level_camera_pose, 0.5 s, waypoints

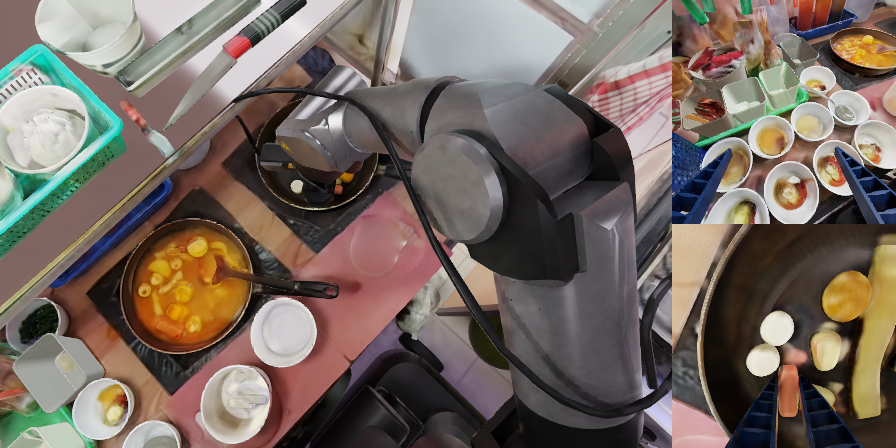R -22 709 247, -4 100 1, 16 -1 99, 18. L -388 543 -407, -29 59 76, 93 0 36, 101. Camera 721, 0 97 24, 100 0 0
R495677312496600501516499599018 L403636148471559576593500536101

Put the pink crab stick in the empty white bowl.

R495672311496600501516499599013
